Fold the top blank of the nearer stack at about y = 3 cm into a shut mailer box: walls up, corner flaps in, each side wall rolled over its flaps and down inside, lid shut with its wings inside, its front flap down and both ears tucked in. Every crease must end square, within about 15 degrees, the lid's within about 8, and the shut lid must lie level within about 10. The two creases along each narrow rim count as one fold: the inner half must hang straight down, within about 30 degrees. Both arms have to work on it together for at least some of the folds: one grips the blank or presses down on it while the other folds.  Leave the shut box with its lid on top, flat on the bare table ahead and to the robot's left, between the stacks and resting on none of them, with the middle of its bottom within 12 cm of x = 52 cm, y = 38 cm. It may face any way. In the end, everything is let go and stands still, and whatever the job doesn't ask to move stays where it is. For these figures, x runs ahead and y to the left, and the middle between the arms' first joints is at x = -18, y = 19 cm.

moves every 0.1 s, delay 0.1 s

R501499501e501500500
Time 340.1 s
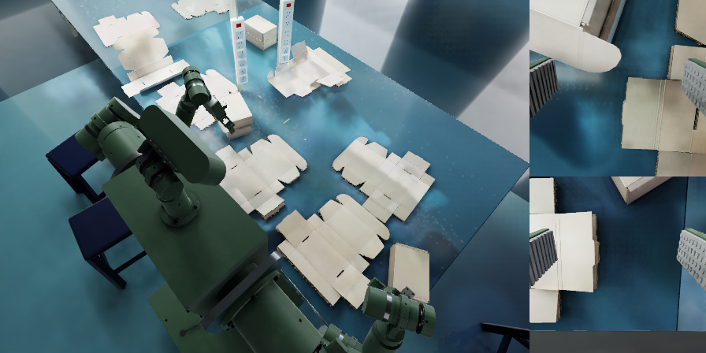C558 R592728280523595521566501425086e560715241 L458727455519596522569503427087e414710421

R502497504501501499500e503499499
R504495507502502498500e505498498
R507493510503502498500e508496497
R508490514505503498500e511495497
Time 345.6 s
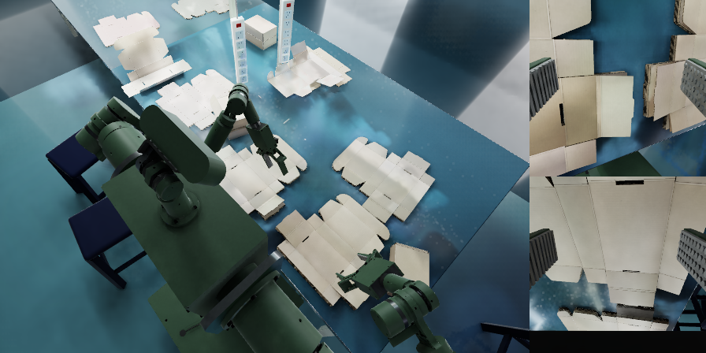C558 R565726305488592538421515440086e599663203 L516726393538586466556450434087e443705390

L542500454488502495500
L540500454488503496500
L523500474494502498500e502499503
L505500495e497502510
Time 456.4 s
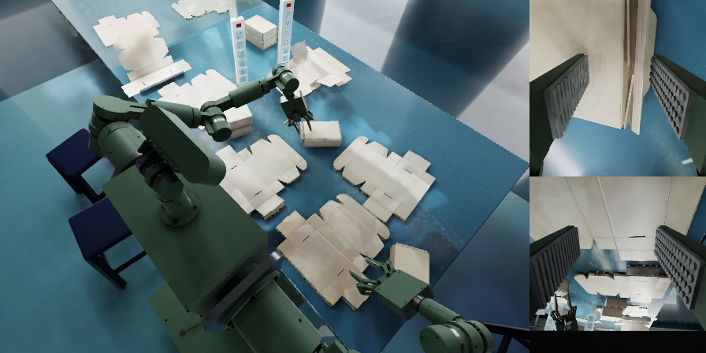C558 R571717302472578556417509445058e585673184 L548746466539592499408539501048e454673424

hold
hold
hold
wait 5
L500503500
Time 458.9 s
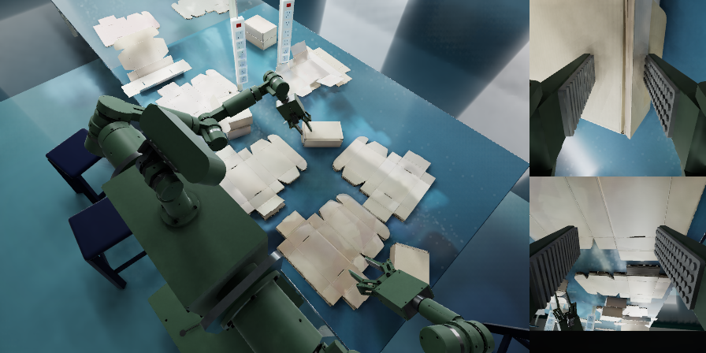C558 R571717302472578556417509445058e585673184 L550747467551586500414551501038e448685422

hold
L498501500500500504506
L497502500500500508505
L497502500500500503512
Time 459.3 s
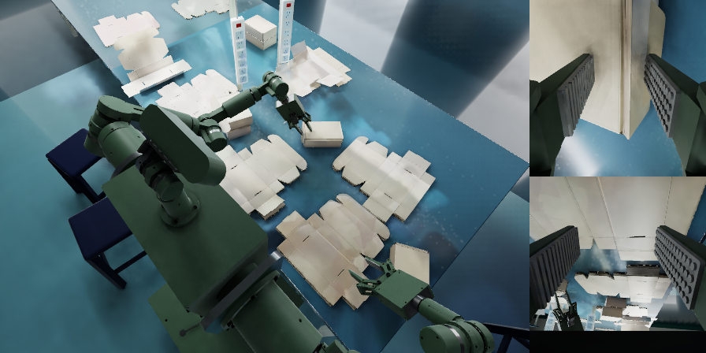C558 R571717302472578556417509445058e585673184 L550748467549587500413549502041e447686421

L498502500500500497508
L498504500500500495506
L499503500500500497500
L499503500500500496506
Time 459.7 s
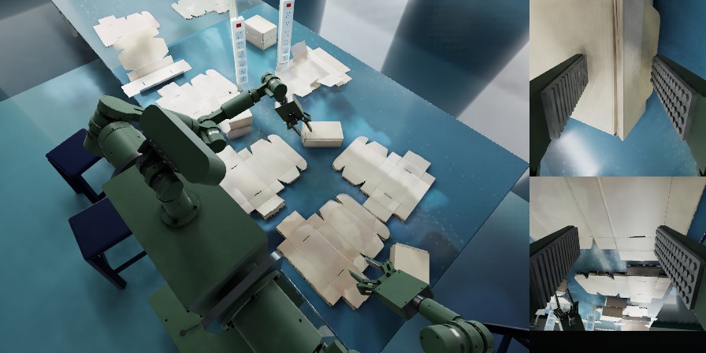C558 R571717302472578556417509445058e585673184 L549749467552586500414552502050e446688421

L499502500500500494505
L499504499499500495505
L499504500499500495500
L499503500500499495500
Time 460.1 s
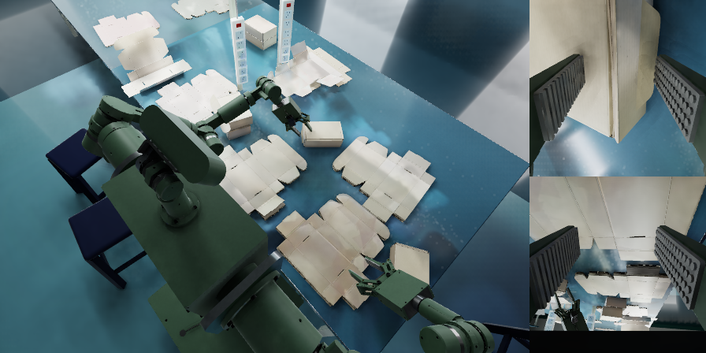C558 R571717302472578556417509445058e585673184 L549750467558581499419558502054e443693419

L499503500500499496505
L499503500500500495505
L500503499500500495500
L499503499500500495500
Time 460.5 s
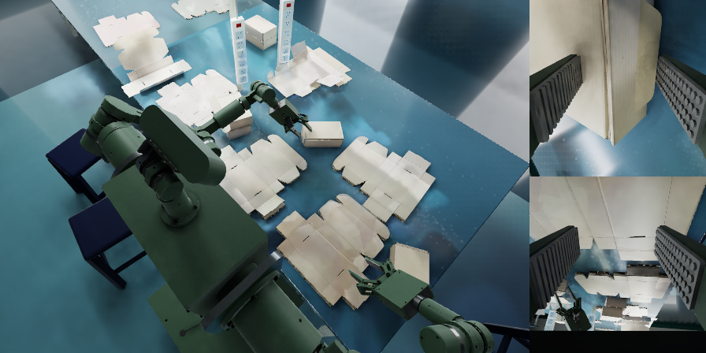C558 R571717302472578556417509445058e585673184 L550750467564577500423564501058e439698416

L499502500
L500502500500500497500
L500502500500500496500
L499503500499500497500
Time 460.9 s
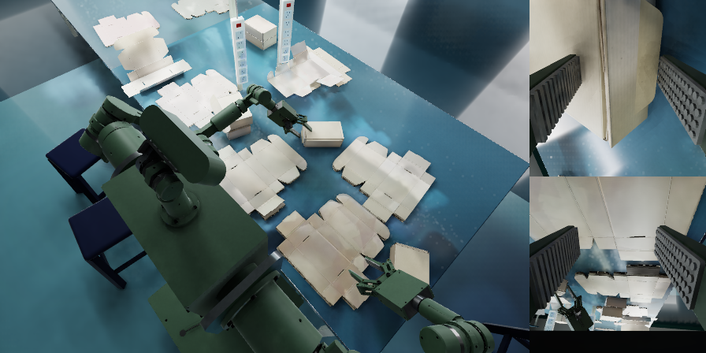C558 R571717302472578556417509445058e585673184 L550751467569572500428569502059e437701415

L499502500
hold
hold
hold
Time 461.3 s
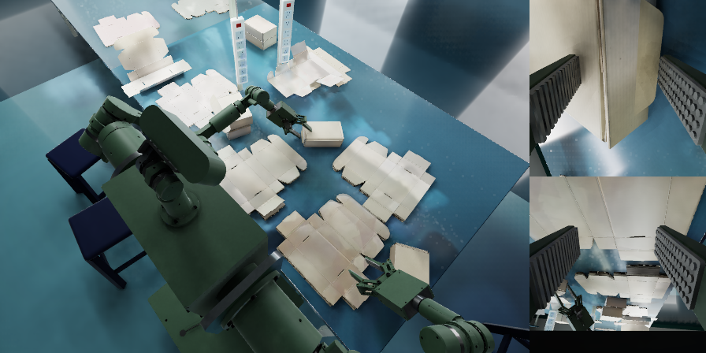C558 R571717302472578556417509445058e585673184 L550751466571571499429571501059e436702414

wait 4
L500500500500500495500
L501500500500499491500
L501502500500499491496
L501502499500500491500
L501502500500500493495
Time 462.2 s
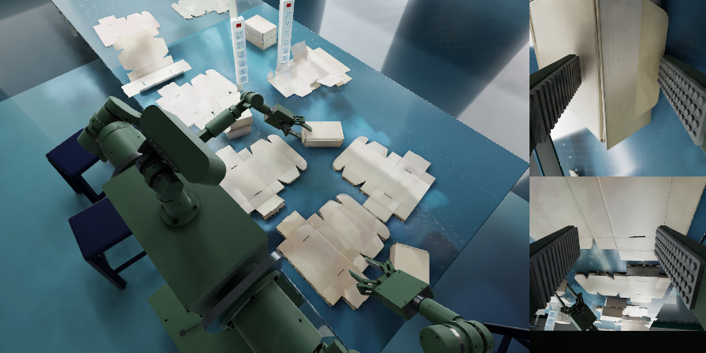C558 R571717302472578556417509445058e585673184 L551751467578562500438578501058e432706411

L501501500500500493500
L499501500499500497500
L499500500
L498500500500500505500
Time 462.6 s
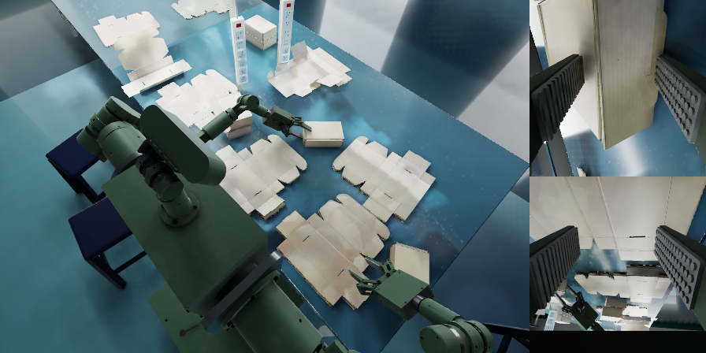C558 R571717302472578556417509445058e585673184 L551751467583556499444583501055e430707411

L497502500500500510500
L499500501500500506500
hold
hold
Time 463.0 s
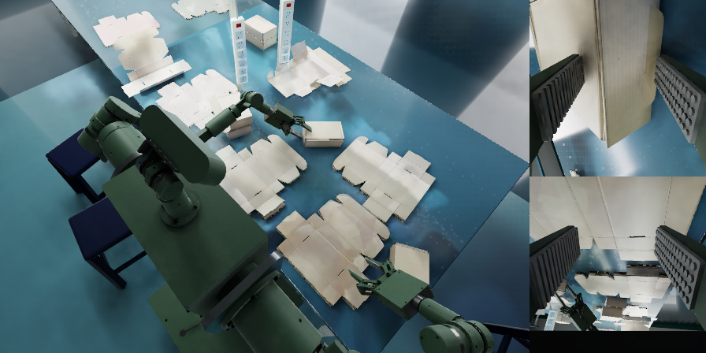C558 R571717302472578556417509445058e585673184 L551751467578563499437578501055e432705412

hold
hold
L500500500
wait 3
L497496500
L495491500
L490483497500499499507
L485478495500499499507
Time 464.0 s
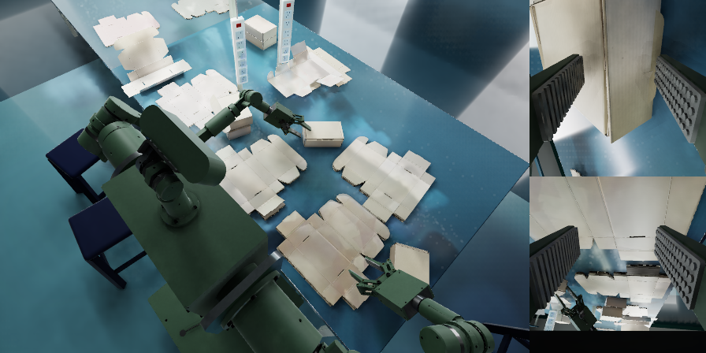C558 R571717302472578556417509445058e585673184 L549748466577563499437577501055e432706411

L484477488500500501514
L484477482500500501511
L485478476500500501515
L485478471500500502511
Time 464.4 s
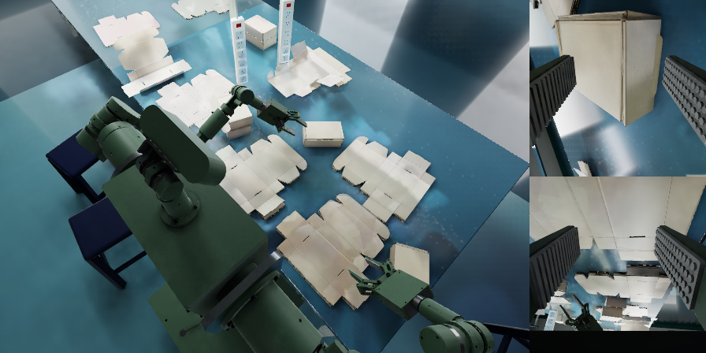C558 R571717302472578556417509445058e585673184 L542738460577564499436577501068e430709407

L486478470499500502516
L485477470499500502511e498505489
L492487483500500501508e497504496
L499498497
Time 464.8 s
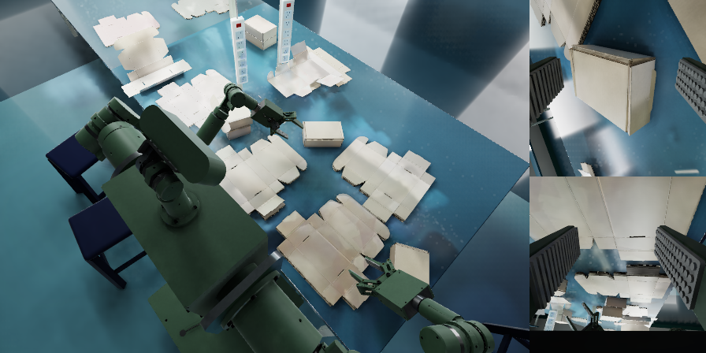C558 R571717302472578556417509445058e585673184 L535729448575567499433575500082e430711401

hold
hold
hold
hold
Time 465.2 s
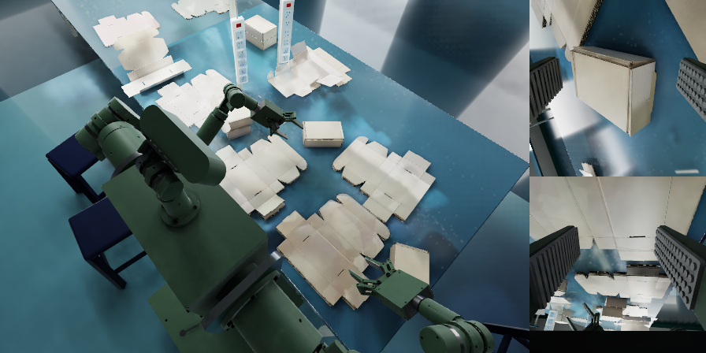C558 R571717302472578556417509445058e585673184 L535729448575567499433575501082e429712401

hold
hold
hold
hold
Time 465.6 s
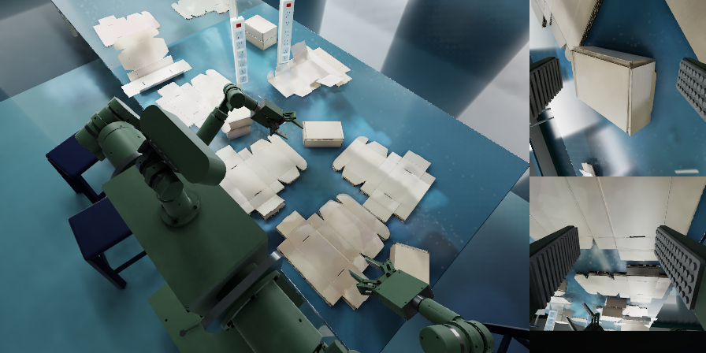C558 R571717302472578556417509445058e585673184 L535729448575567499433575501082e429712401

hold
hold
hold
hold
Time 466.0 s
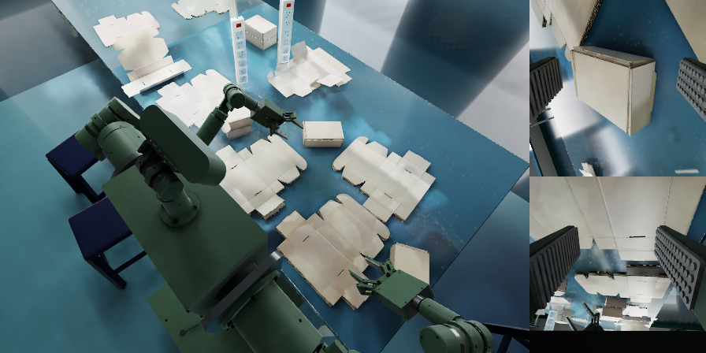C558 R571717302472578556417509445058e585673184 L535729448575567499433575501082e429712401

done
